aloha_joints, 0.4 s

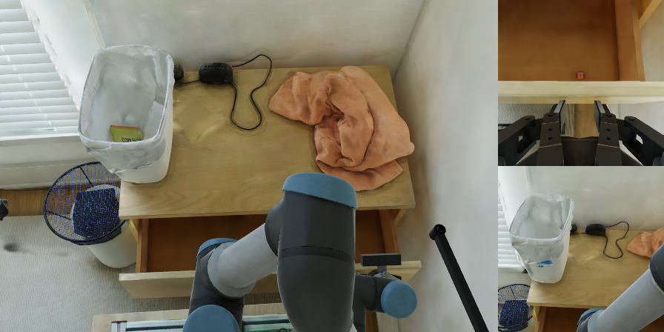R joints -279 -66 140 -160 -65 -99, 175 -398 -45, 42 0 -91, -1 -100 0, 35. Camera -198 -68 1357, 45 -2 -89, -5 -100 0
[-4.875, -1.151, 2.445, -2.791, -1.137, -1.734, 0.41]

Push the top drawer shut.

[-4.802, -1.131, 2.427, -2.827, -1.132, -1.656, 0.42]
